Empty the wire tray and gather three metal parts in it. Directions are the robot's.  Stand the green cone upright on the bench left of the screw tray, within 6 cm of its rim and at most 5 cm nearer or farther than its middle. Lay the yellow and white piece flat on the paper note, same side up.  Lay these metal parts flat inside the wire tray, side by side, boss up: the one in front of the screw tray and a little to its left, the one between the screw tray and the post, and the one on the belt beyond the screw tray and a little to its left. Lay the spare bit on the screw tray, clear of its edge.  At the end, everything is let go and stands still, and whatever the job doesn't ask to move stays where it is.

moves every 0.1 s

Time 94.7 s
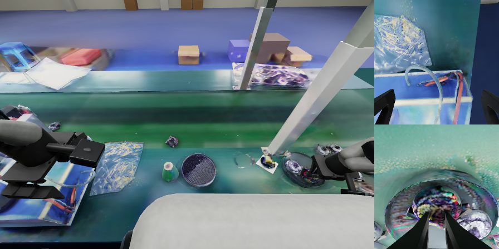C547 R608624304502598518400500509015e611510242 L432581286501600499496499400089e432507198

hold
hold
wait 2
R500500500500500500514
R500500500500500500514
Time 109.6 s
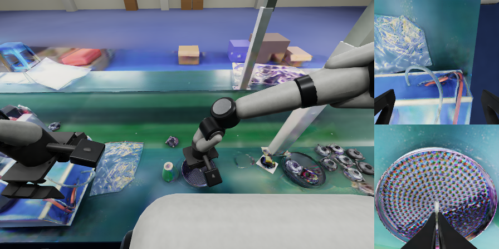C547 R509624313500600501405501468002e580524298 L432581286501600499496499400089e432507198

R499506499
R499506498
R499506498
R499506498
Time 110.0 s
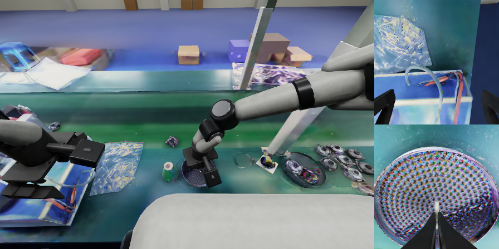C547 R509625313500600501405501468002e580525298 L432581286501600499496499400089e432507198

R499507498
R499507498
R499505497
R499502498
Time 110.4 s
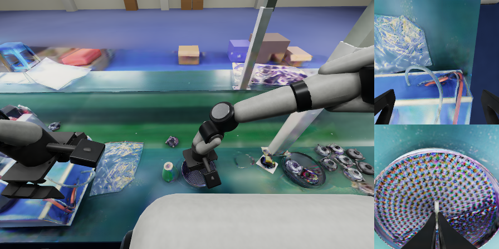C547 R509627313500600501405501468002e580527298 L432581286501600499496499400089e432507198

R499501498
hold
R499501499
hold
hold
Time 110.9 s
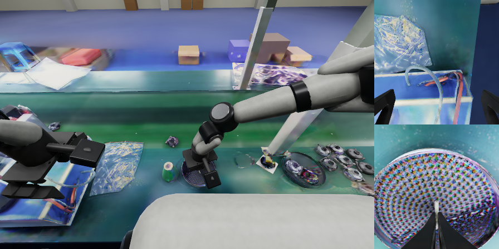C547 R508627313500600501405500468002e579527298 L432581286501600499496499400089e432507198

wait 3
R500500500500499500523
R500500499500499500523
R501500499500500500517
hold
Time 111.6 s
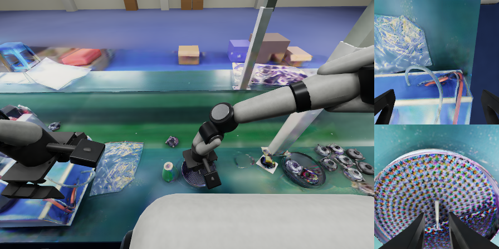C547 R508628313500600501405500468023e579527298 L432581286501600499496499400089e432507198

hold
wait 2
R497490503500501500500
R494480506501503500500
R487471511502506501500
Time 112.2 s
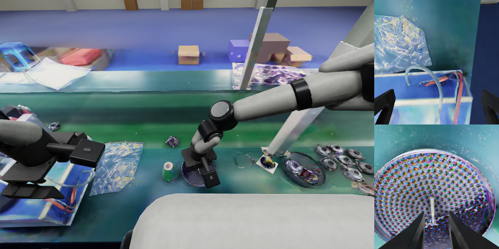C547 R506624313499600500405499470023e579525298 L432581286501600499496499400089e432507198

R482466519503508501500
R489479515503506500500
R497493506
hold
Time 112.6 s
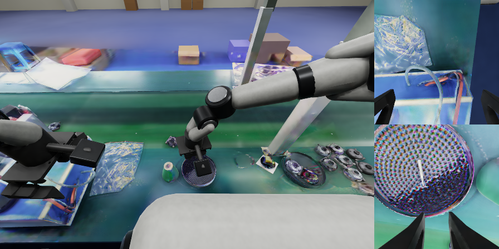C547 R503616319498600504403499476023e578522298 L432581286501600499496499400089e432507198

hold
hold
hold
hold
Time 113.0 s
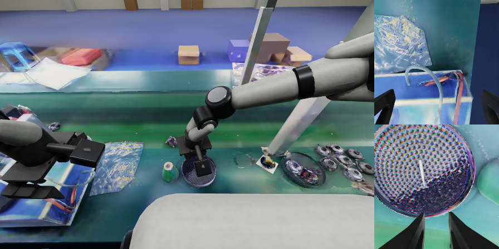C547 R503616319499600504403500476023e578523299 L432581286501600499496499400089e432507198

R492502511502502500500e495508505
R473504539508508500500e485527513
R452504567512517502500e473549520
R447504573510525503500e466561519
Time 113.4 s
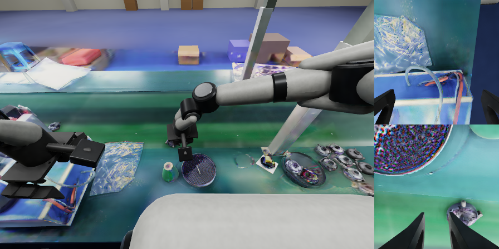C547 R494616334500599515401502488023e573531303 L432581286501600499496499400089e432507198

R458509554504526502500e466558512
R475511528499519501500e476541505
R489507508498508501500e489519501
R497502501
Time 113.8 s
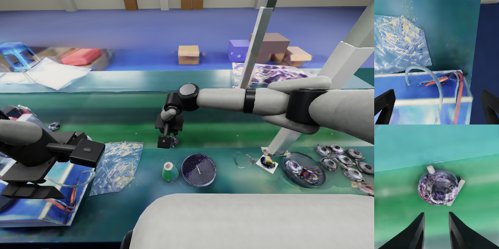C547 R483619349503598517401501515023e563547306 L432581286501600499496499400089e432507198

R500499503
R501498504
R501498504
R501498504
R501499502
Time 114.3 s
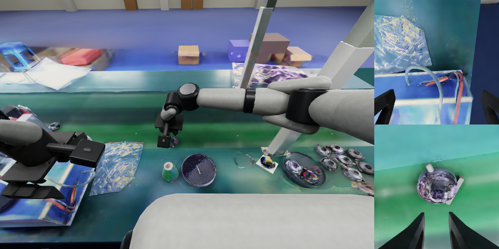C547 R483619349503598517401500515023e563547306 L432581286501600499496499400089e432507198

R501500502
hold
hold
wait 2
R500504498500500500507
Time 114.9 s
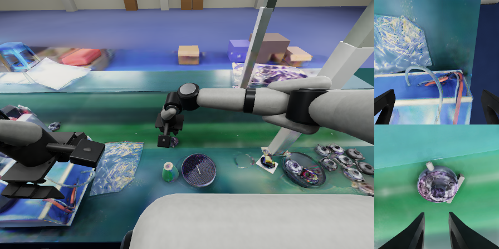C547 R483619350503598518401500515023e563547306 L432581286501600499496499400089e432507198

R499507497500500500507
R498509496
R497509495
R497507495
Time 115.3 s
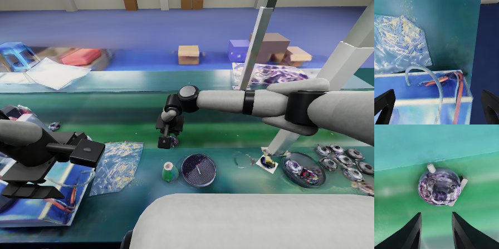C547 R483621350504598518401501516029e563548306 L432581286501600499496499400089e432507198

R497506496
R497507497e497497500
R497508496e496497500
R497507496
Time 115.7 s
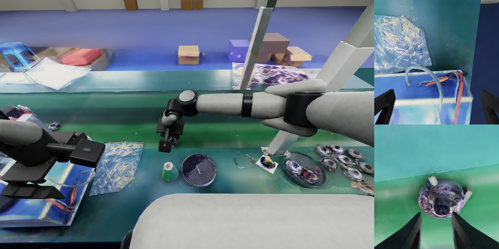C547 R483625349504598517401501516029e562549306 L432581286501600499496499400089e432507198

R496503498
R496504498
R497505498
R497506498
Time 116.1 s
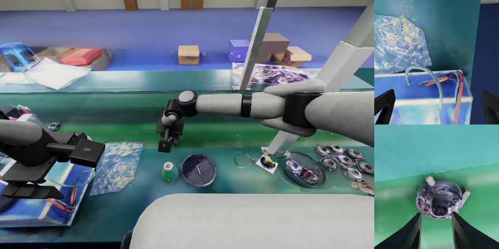C547 R483625349504598518401501516029e562549306 L432581286501600499496499400089e432507198

R497506498
R497506497
R497507496
R497507497
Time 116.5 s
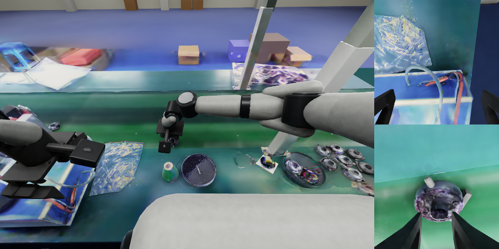C547 R483627349504598518401501516029e561549306 L432581286501600499496499400089e432507198

R497506497
R497504497
R497503496
R497502497
R497502497
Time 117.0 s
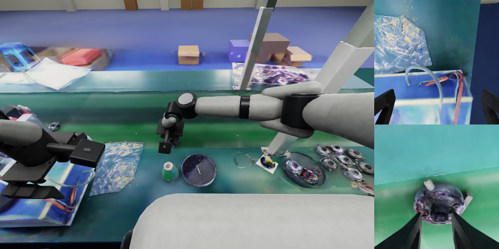C547 R483627349504598518401501516029e561550306 L432581286501600499496499400089e432507198

R497502497
R498501498
hold
hold
hold
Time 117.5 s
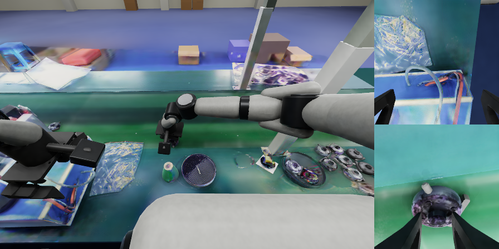C547 R482628349503598518401501516029e561550306 L432581286501600499496499400089e432507198

R500500499500500500470
R500500500500500500470
R500500500500500500483
R500500500500500500483
R500500500500500500483
R501489500
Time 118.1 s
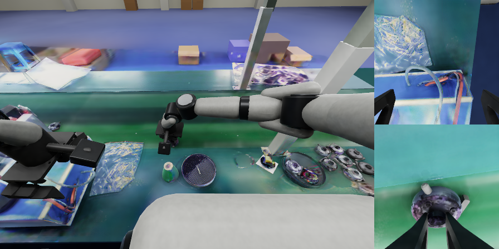C547 R482628349503598518401500516017e562549306 L432581286501600499496499400089e432507198

R502479499
R515471493
R528465494
R539468493
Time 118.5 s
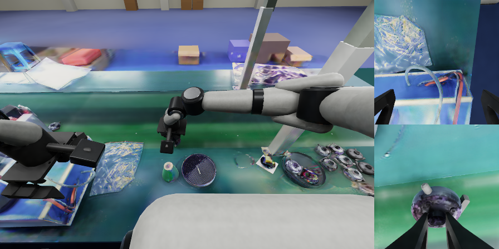C547 R487618343502599517401499514017e569545305 L432581286501600499496499400089e432507198

R543472492501503498490
R528483496
R513493501
R503498502
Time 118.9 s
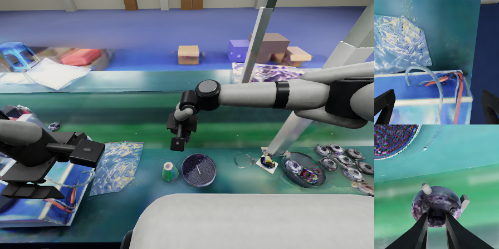C547 R495612342503598518401500516017e577539302 L432581286501600499496499400089e432507198

R502499501
R502499501
R503499501
R502499500
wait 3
R506500502e503497499
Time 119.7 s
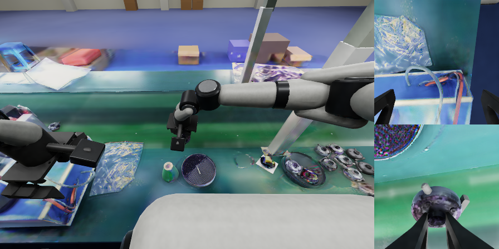C547 R496612342503598517401501516017e578538302 L432581286501600499496499400089e432507198

R520503503502498498490e510490495
R542506506504496495490e520480489
R562507505505495492490e528470482
R579503505506495491490e533462474
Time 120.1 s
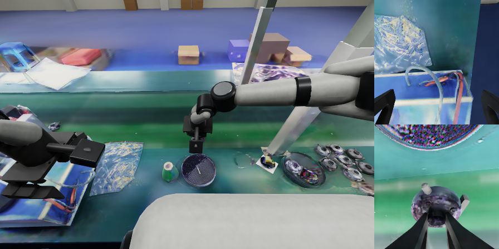C547 R510615342509597520401507513017e583532298 L432581286501600499496499400089e432507198

R592497501505496492490e537455464
R600492491503498493490e537453453
R601487480501500494490e535453444
R593483468499501497490e530457436
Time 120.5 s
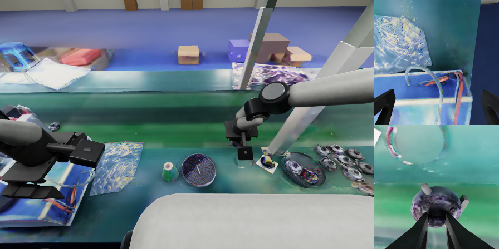C547 R549614337519595523402517510017e597514281 L432581286501600499496499400089e432507198

R580481459498503502490e525464430
R565481453498505506490e520473427
R548484451498506508490e515482429
R530488453498505510490e509490436
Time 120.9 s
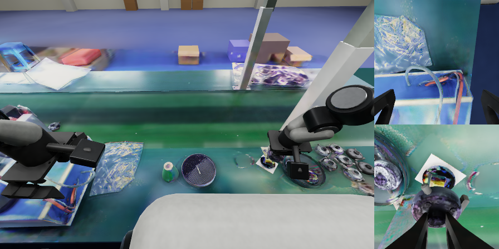C547 R576609317515597518402512516017e605503253 L432581286501600499496499400089e432507198

R516491460499504510490e505496446
R507493470500503509490e502500458
R501496482500501506490e501501474
R499498492e500501489
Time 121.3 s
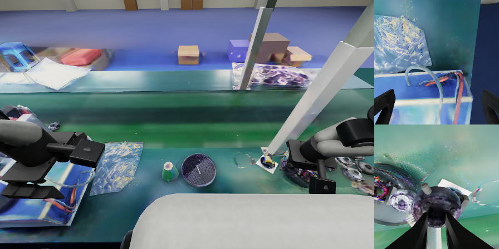C547 R581606304505598517402501522017e606502236 L432581286501600499496499400089e432507198

R497500497
R497500498
R497500498
R497500498
R497500497
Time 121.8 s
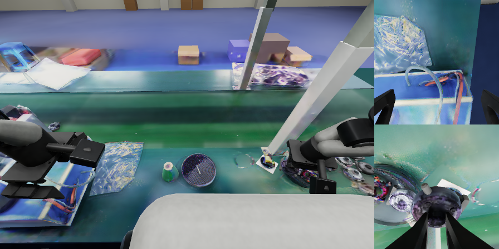C547 R580606304504598517402501522017e606502236 L432581286501600499496499400089e432507198

R498500498
hold
hold
hold
R507502504e501501502
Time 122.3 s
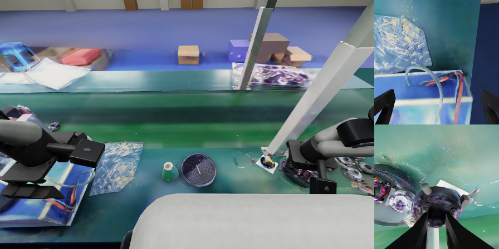C547 R580606304504599517402500520017e606502236 L432581286501600499496499400089e432507198

R525506516502500500490e503504509
R549511528503500500490e506507517
R569519527e508511522
R572523516498502500490e508514523
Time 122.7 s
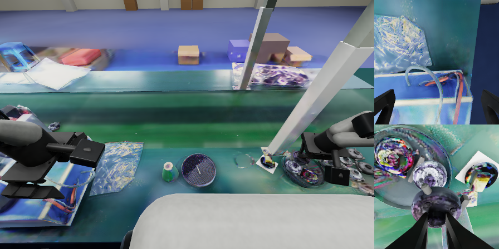C547 R596608314503598521402499518017e608504241 L432581286501600499496499400089e432507198

R563523504496502500490e507514520
R542518497496502500490e505510513
R517509498e503506506
R502503499
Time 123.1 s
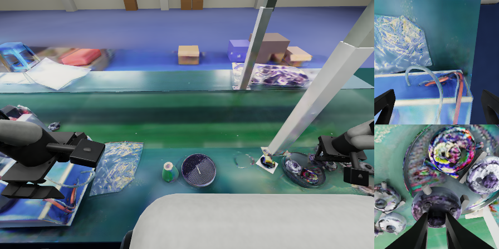C547 R615614315504598518402500521017e610508246 L432581286501600499496499400089e432507198

hold
hold
hold
hold
hold
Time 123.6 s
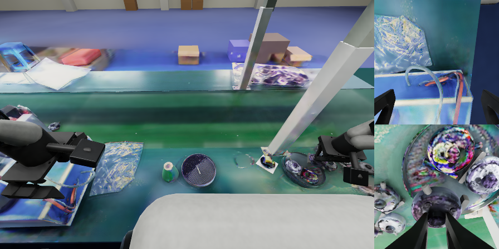C547 R615614314504598517402500521017e610508246 L432581286501600499496499400089e432507198

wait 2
R500501502
R500503503
R500503504
R499504506
R500503508
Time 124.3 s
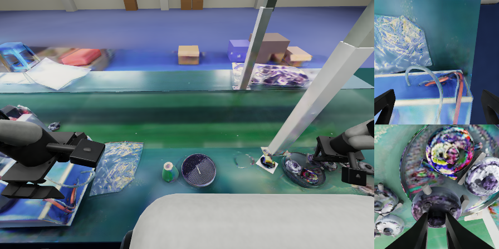C547 R614616315503599517402500521017e610509247 L432581286501600499496499400089e432507198

R500503507
R500502506
R501503506500501500490
R501504506
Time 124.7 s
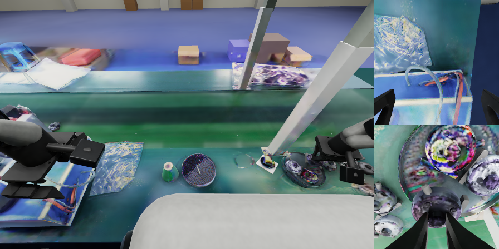C547 R614616316504599516402500520017e610509249 L432581286501600499496499400089e432507198

R500505505
R499505505501502500490
R500505506
R500505506
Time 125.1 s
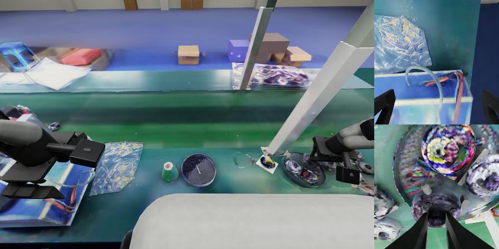C547 R614619317503599516402500522017e611510250 L432581286501600499496499400089e432507198

R501503505
R501503505
R501504505
R501505504
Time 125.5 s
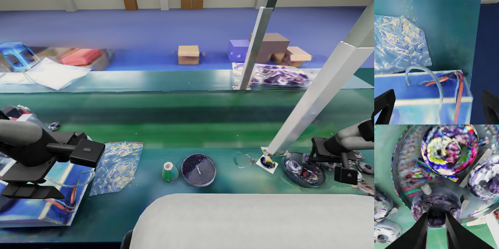C547 R614620317503599516402500522017e611511251 L432581286501600499496499400089e432507198

R500505504
R501505504
R501506504
R501505503
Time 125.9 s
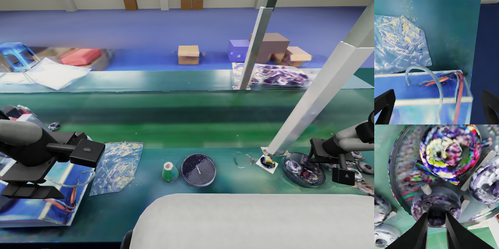C547 R614622317504599516403500522017e611512252 L432581286501600499496499400089e432507198

R500505503
R501505503
R501506503
R501506503
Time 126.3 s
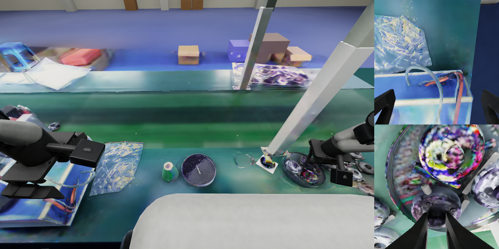C547 R614623317504599516403500523017e611512253 L432581286501600499496499400089e432507198

R500504503
R501502503
R501501503
R501501502
R500501502
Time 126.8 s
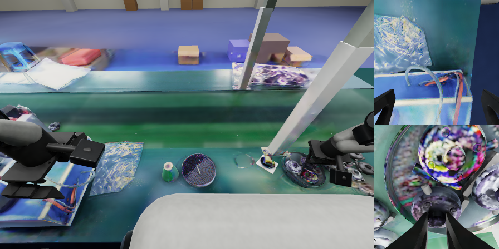C547 R614624317504599516403500523017e611513254 L432581286501600499496499400089e432507198

R500501503
R500500502
hold
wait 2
R500500501500501500514
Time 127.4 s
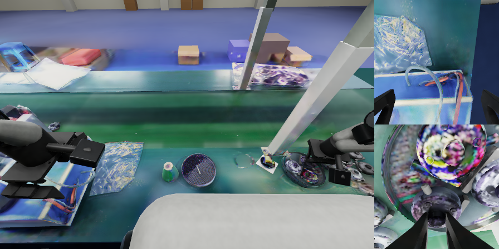C547 R614624318504598517403500523017e611513254 L432581286501600499496499400089e432507198

R500500500500501500512
R501500500500500500510
hold
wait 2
R499491497
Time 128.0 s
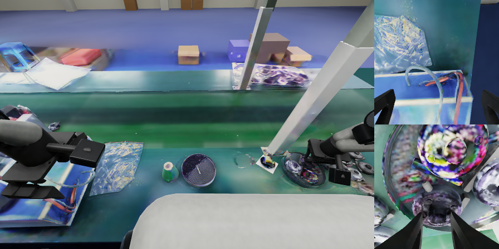C547 R614624318504598517403500523027e611512253 L432581286501600499496499400089e432507198

R498482494
R496471484
R497465477
R497463472
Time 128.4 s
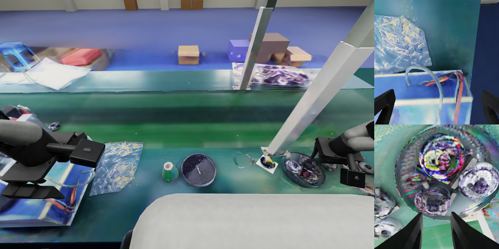C547 R612613312503599517402499522027e610508244 L432581286501600499496499400089e432507198

R497463472
R498477483
R501492493
R501500497
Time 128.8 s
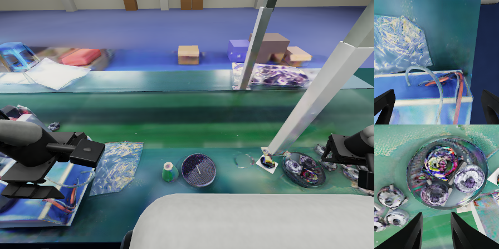C547 R611605308504598518403500522027e609505234 L432581286501600499496499400089e432507198

R501501497
R500501497
R500501497
R500501497
R500501498
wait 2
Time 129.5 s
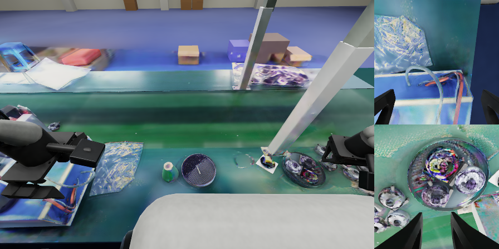C547 R611605307504598518403500522027e609505234 L432581286501600499496499400089e432507198

hold
hold
hold
hold
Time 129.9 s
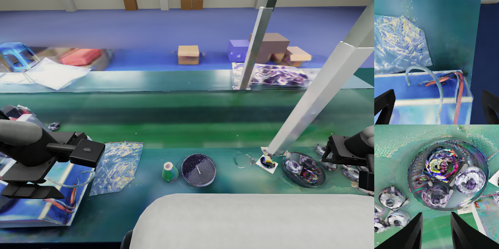C547 R611605307504598518403500523027e609505234 L432581286501600499496499400089e432507198

hold
hold
hold
hold
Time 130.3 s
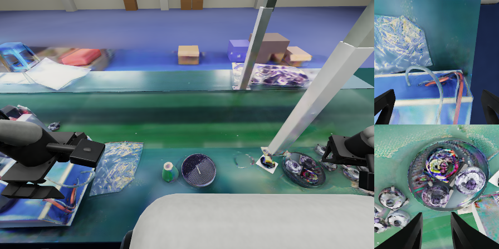C547 R611605307504598518403500523027e609505234 L432581286501600499496499400089e432507198

hold
hold
hold
hold
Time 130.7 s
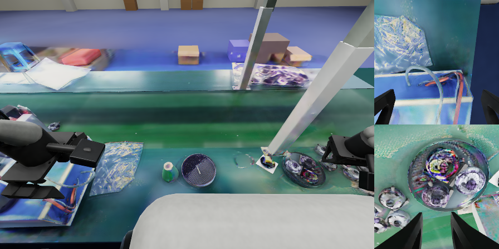C547 R611605307504598518403500523027e609505234 L432581286501600499496499400089e432507198

done
